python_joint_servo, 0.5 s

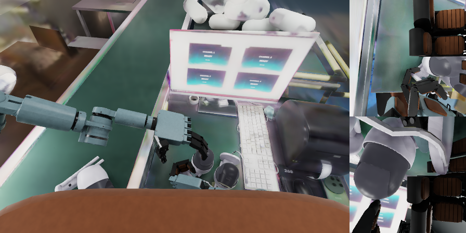R joints 101 -85 30 76 -114 15 -141, 309 -47 38, 90 -34 -28, -37 -93 -6, 8, tips -68 -90 84, -78 -120 115, -53 -125 110, -14 -81 61, 5 -91 52. L joints -154 -80 -147 -73 -38 -29 -26, 321 3 146, -12 20 -97, 30 -92 -23, 124, tips -79 55 118, -108 193 102, -84 207 96, -12 82 61, 8 91 52. Torso joints 105. Base. Camera 62 3 689, 62 2 -79, 1 -100 -1
right.servo_j([1.756, -1.491, 0.524, 1.330, -1.996, 0.262, -2.454])
right.gripper.move(0.008)
right.move_thumb(-0.068, -0.090, 0.084)
right.move_index(-0.078, -0.120, 0.115)
right.move_middle(-0.053, -0.125, 0.110)
right.move_ring(-0.014, -0.081, 0.061)
right.move_little(0.005, -0.091, 0.052)
left.servo_j([-2.689, -1.399, -2.568, -1.274, -0.664, -0.500, -0.458])
left.gripper.move(0.124)
left.move_thumb(-0.079, 0.055, 0.118)
left.move_index(-0.108, 0.193, 0.102)
left.move_middle(-0.084, 0.207, 0.096)
left.move_ring(-0.012, 0.082, 0.061)
left.move_little(0.008, 0.091, 0.052)
torso.move(0.105)
base.move(0.000, 0.000, 0.000)

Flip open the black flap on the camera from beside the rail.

right.gripper.move(0.000)
right.move_index(-0.078, -0.121, 0.115)
right.move_ring(-0.014, -0.081, 0.062)
right.move_little(0.006, -0.092, 0.053)
left.servo_j([-2.699, -1.405, -2.558, -1.250, -0.657, -0.521, -0.477])
left.move_thumb(-0.079, 0.056, 0.118)
